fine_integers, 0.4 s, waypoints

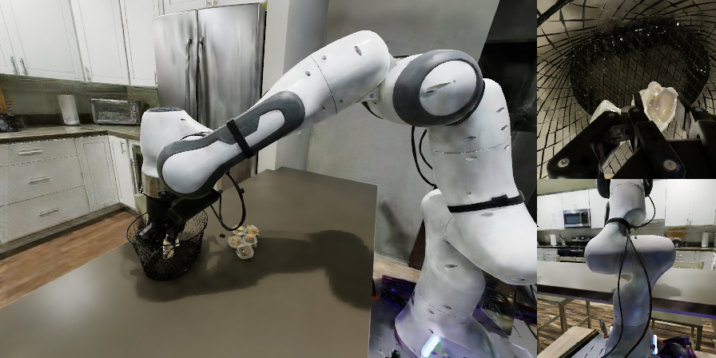R 641 251 37, 12 0 -99, -8 100 0, 35. Camera 223 559 408, 40 -85 -34, -89 -44 7
64092,25135,3656,-1167,30194,5,3546

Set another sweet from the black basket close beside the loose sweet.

60511,21639,13748,-1176,30153,39,3518
